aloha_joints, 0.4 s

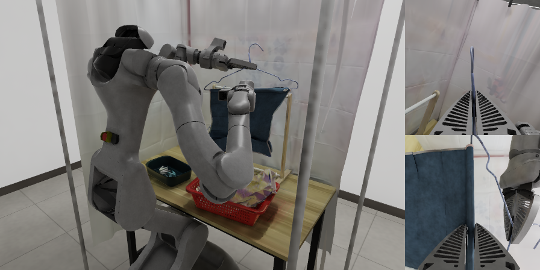R joints -111 -43 29 -159 -38 -5 28, 474 -144 496, 88 46 -8, 5 8 100, 15. L joints 26 33 22 -119 -100 57 9, 507 -149 592, 31 -94 -13, -86 -34 37, 5. Camera -587 -772 734, 72 60 -34, 64 -77 0
[0.452, 0.582, 0.376, -2.072, -1.747, 0.988, 0.157, 0.04, -1.944, -0.759, 0.506, -2.770, -0.660, -0.079, 0.484, 0.13]

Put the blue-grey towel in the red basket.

[0.450, 0.583, 0.377, -2.070, -1.748, 0.993, 0.155, 0.00, -1.935, -0.765, 0.485, -2.763, -0.676, -0.086, 0.473, 0.09]
